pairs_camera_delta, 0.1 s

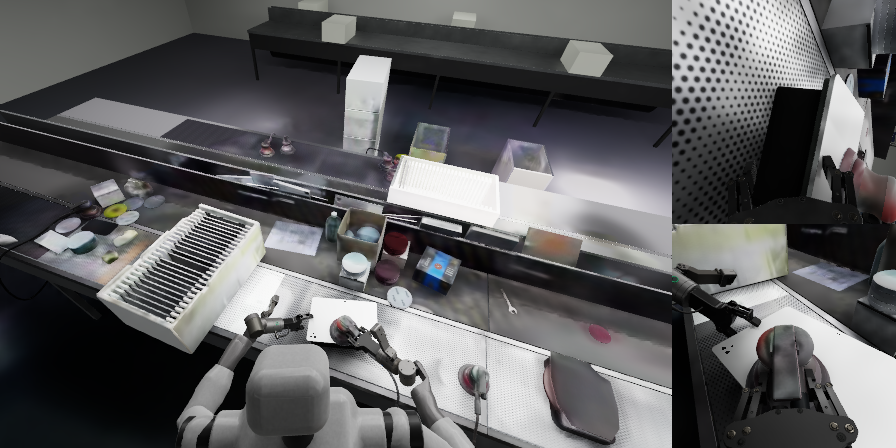R 66 431 1172, -70 -32 64, 71 -47 53, 39. L -129 427 1283, 70 16 70, 56 -73 -40, 72. Camera 1286, 3 -70 -72

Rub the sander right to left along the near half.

R: position x=-11 y=+1 z=-1 rotation rx=-0.3 ry=-0.3 rz=-0.2 grip=-39 | L: position x=-7 y=+27 z=+9 rotation rx=-2.2 ry=-1.8 rz=+2.3
